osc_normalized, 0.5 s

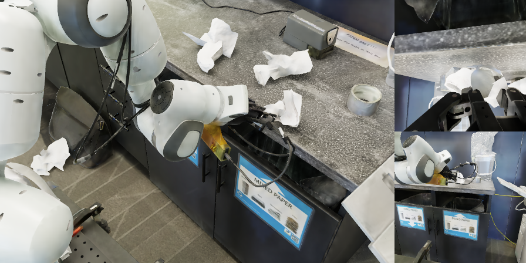R 656 -44 55, 82 -25 -52, 28 96 -1, 24. Camera -28 -452 752, 51 50 -70, 70 -72 0

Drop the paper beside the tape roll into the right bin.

[-0.496, 0.081, -0.106, 0.048, 0.222, 0.175, 1.00]
